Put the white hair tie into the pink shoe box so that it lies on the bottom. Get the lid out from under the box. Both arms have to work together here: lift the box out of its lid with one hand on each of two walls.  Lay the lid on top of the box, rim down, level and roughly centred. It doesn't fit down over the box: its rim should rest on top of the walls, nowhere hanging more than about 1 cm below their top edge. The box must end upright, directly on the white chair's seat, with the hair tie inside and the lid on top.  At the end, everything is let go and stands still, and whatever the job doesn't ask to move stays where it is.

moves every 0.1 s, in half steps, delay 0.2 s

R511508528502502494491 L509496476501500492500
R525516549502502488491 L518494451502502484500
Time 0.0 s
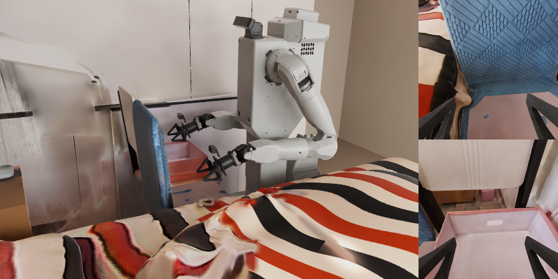C520 R446680767411534469467499594089e598672816 L490685652413537468466501594089e638671711

R534522565504504484495 L520486433498502482500
R527516537502502488500 L510484455497500490500
R526514533502502488491 L509488463500502489500
R530516545503502486491 L513492458502502484500
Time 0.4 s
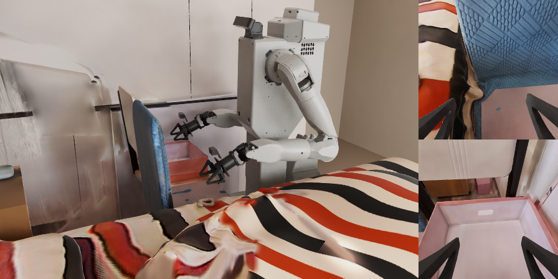C520 R449683777413541472469499595080e601670819 L494684643417546468466504594089e638672704

R532516563503504486495 L521488435499502480500
R527518542502502490500 L511482451497500490500
R528518534502500488491 L508484460499502491500
R531518543501502485491 L513494458501502485500
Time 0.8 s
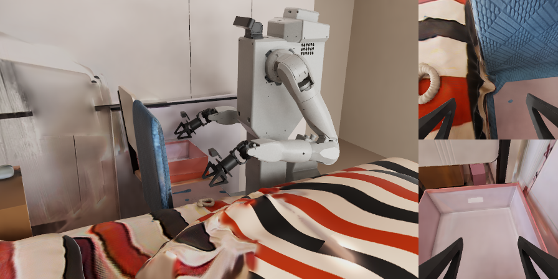C520 R454686788416549476472499596071e605667823 L497683634422555469468507594089e636673695

R531518562504504484495 L521490437499502480500e501492415
R524514541503502491500 L512484449496500488500e502492430
R526516535502500490491 L509488457498502489500
R530518545503502486491 L515496452502502484500
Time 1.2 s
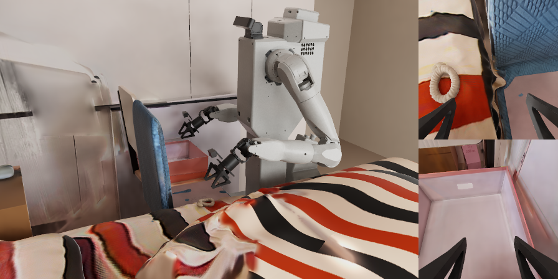C520 R458689798420557479474499596062e609664827 L499681626428563471470509595089e636672684

R531520560505504485495 L522494440499504480500e553404296
R524516539503502491500 L522492440496502482500e552398304
R523512525501500492490 L524494441499504478500e545388308
R521512525499502491490 L523496442499504478500e536386319
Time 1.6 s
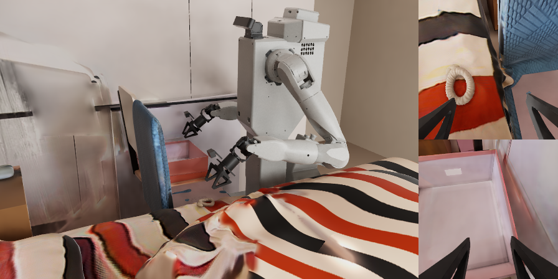C520 R463692808425563482475499597052e612661831 L500679620431567472471510595089e639667667

R519512528501502492495 L524494441497502478500e527390338
R515510523501502492500 L522494444497502480500e520398358
R513510516500500494500 L520494452498502482500e514408380
R511506510 L514494461498502487500e510418402
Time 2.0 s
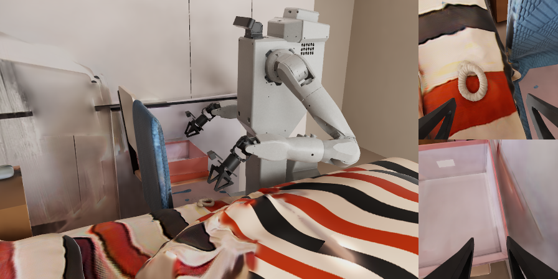C520 R466694813428567483476499597042e613659833 L503679614436572473473512596089e643656648

R511506510499500496500 L510494467497502490500e507432424
R511506510 L507496475498502493500e503446444
R509506510499500496500 L507496481498500495500
R510508508 L505498485
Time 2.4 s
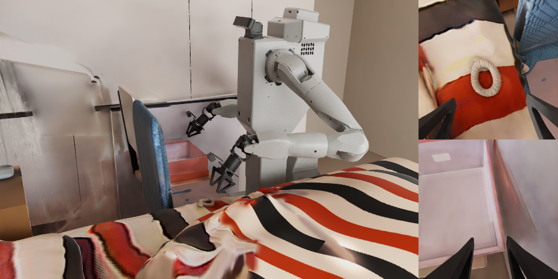C520 R467694816430569483477499597042e614658835 L505679609442577474475514596089e645644633

R508506503 L503500491e503456463
R507504498 L504504495e504458465
R504502495 L504500495e503470475
R503502497
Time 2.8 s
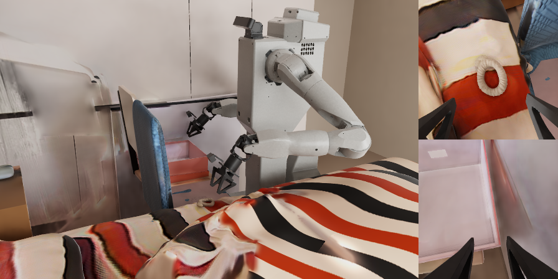C520 R468695818431570484477499597042e614657836 L506678607443578473475514596089e645639628

R503502497
R503502497
R503502497
hold
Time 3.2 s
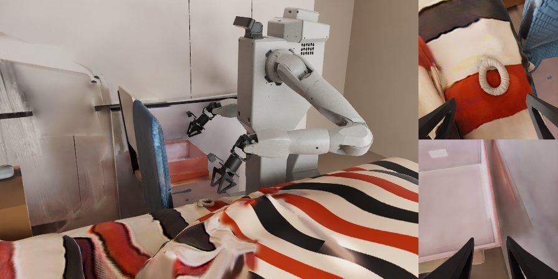C520 R468695818431570484477500597042e614657836 L506678606443578473475515596089e645635625

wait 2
L482516498501492498500
L466532494499484497500
L467522497500488500500e461514486
L467514492499488502500e462498476
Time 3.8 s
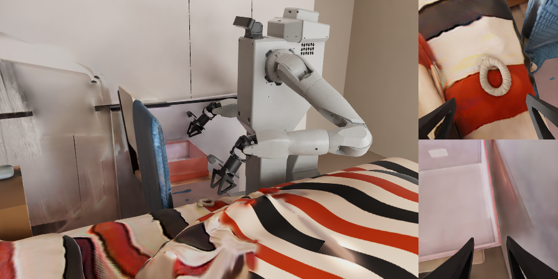C520 R469695818431570484477500597042e615657836 L506679606444578471473516595089e645636625

L471514481496488501500
L469510480495490502500
L476512491499494502500e474486473
L483512494e480462456
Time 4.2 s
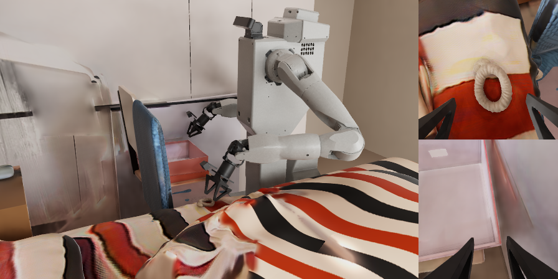C520 R469695818431570483477500597042e615657836 L500686605448578465464517592089e637640623

L488508485
L489492477494500500500
L488496487e488468470
L492508493e487462465
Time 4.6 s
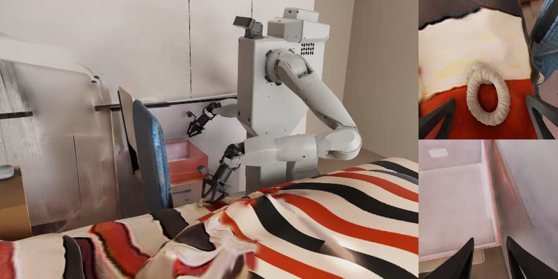C520 R469695818431570483477500597042e615657836 L497690604449579465463516591089e633637619

L494508487
L489500479
L489498490
L494500498499500502495e493482485
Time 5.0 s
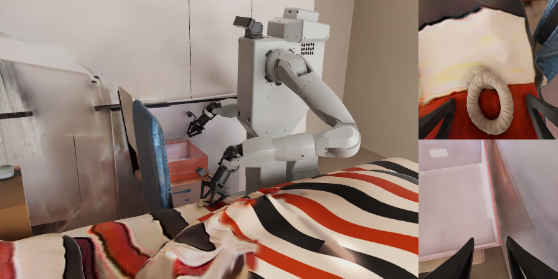C520 R469695818431570483477500597042e615657836 L497692604449579465463516591089e631633615

L498500499499500502495e495480485
L501498496499502497492
L497490490498500499492
L498494495500500500492
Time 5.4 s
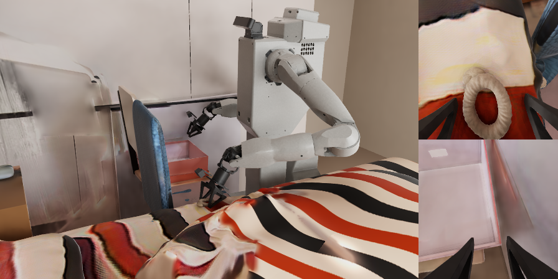C520 R469695818431570483477500597042e615657836 L496693604449579466463515591085e630632614

L501500498500500500492
L501502498500500500492
L500502500500500500492
L500502500500500500492
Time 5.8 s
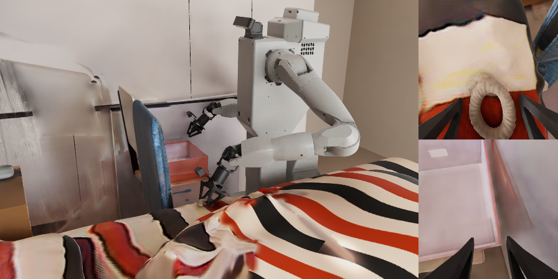C520 R469695818431570483477500597042e615657836 L495691602448578465462516591070e630631613

L500500500500500500492
L501500498500500500492
L501500498498500499492
L501500496498500499492
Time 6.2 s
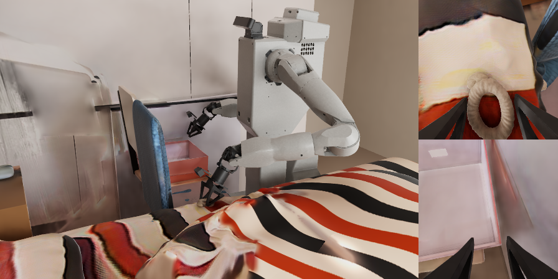C520 R469695818431570483477500597042e615657836 L495691603448578466463515592058e630631613

L501500496498498499492
L501500496498498499492
L501500496498500499495
L501500498500500500506
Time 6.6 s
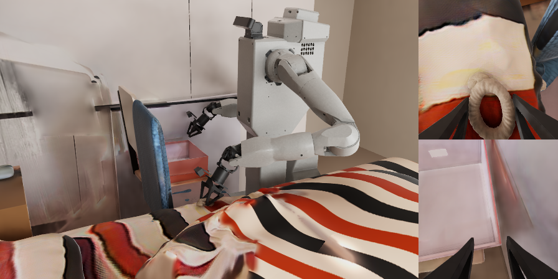C520 R469695818431570483477500597042e615657836 L495691603448578465463515591055e630631613

hold
hold
hold
hold
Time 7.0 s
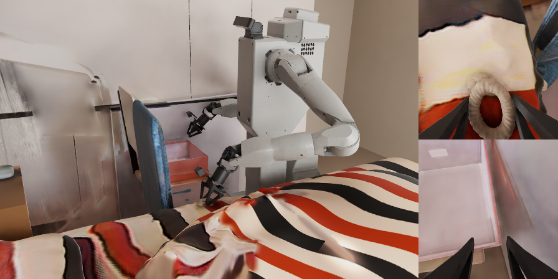C520 R469695818431570483477500597042e615657836 L495691603448578465463516591054e630631613

L499462521
L498420542
L489430571507514505500
L485466588512524509500e500456472
L493494583511524504500e498452471
L494494581511524504500
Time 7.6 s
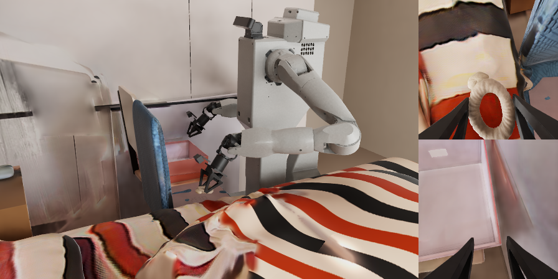C520 R469695818431570483477500597042e615657836 L493680610445577468465514593055e630629612

L485484577510524508500
L484486584512522509500
L492494557509514503500
L488492555507514505500e486490491
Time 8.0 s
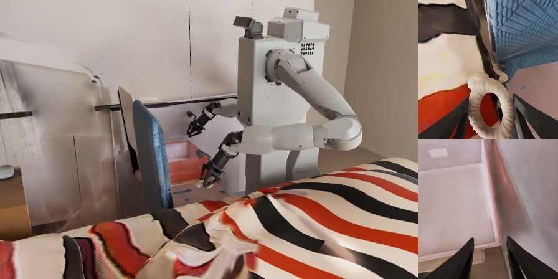C520 R469695818431570483477500597042e615657836 L493681624440578482480507598055e630624609

L483490570507520505500e480496491
L479490580509524505500
L482482551504514506500
L481490553503512503500
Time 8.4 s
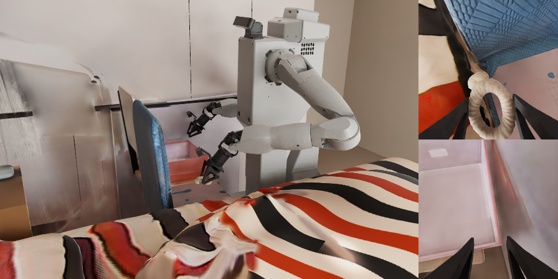C520 R469695818431570483477500597042e615657836 L492682636438578493491502600055e628624608

L482498572504518501500e473524505
L475498591506522502500e464530506
L479486556502514505500
L471482549502512507500
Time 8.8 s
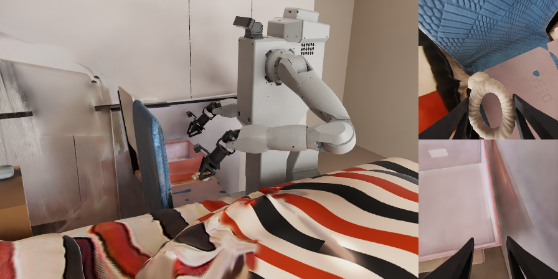C520 R469695818431570483477500597042e615657836 L489682645437578498499502600055e625627609

L476494566501516503500
L476500589504522501500e453530506
L479492563506514502500e462508495
L475486552503514503500
